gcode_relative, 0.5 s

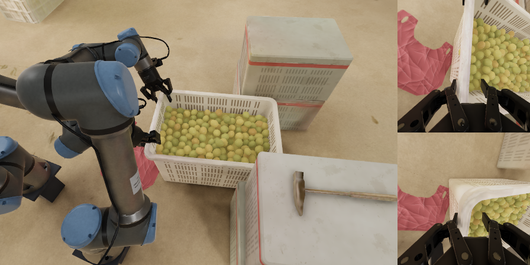R 553 -53 282, -3 -47 -88, 52 -76 39, 56. L 354 -156 287, 47 -13 -87, 52 -76 39, 56. Camera 42 -585 1073, 48 32 -82, 56 -83 0

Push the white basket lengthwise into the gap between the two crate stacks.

T1 G91 G1 X1.5 Y-7.1 Z-0.9 A-0.1 B-0.9 C0.0 S56.4
T2 G91 G1 X1.0 Y-5.2 Z-4.2 A-0.8 B-0.5 C0.0 S56.2
